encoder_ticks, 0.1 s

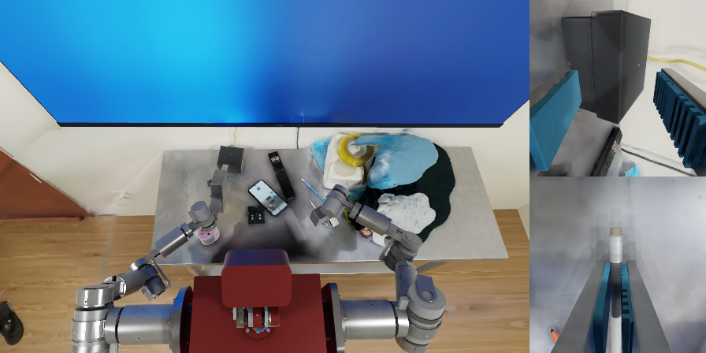R joints 147 -73 15 76 58 -86 27, 393 -269 23, 1 1 -100, -48 88 0, 7. L joints -106 -93 143 -75 -135 -48 21, 584 130 82, 89 -12 -44, 44 -5 90, 46. Camera -36 -6 1311, 44 -2 -90, -2 -100 1
3719,1220,2220,2911,2709,1074,2350,7,836,992,3673,1195,509,1499,2288,46

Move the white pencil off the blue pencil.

3715,1218,2214,2904,2705,1083,2344,1,839,995,3674,1195,510,1502,2287,46
